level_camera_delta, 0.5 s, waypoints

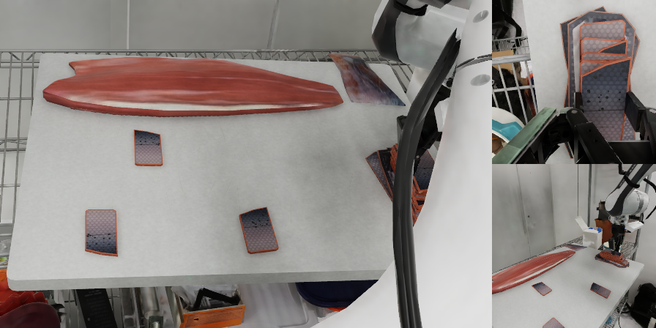R 368 653 801, 0 100 0, -100 0 -10, 45. Camera 744, 8 64 76, 99 -13 0

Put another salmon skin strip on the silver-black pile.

R499499499500500500518
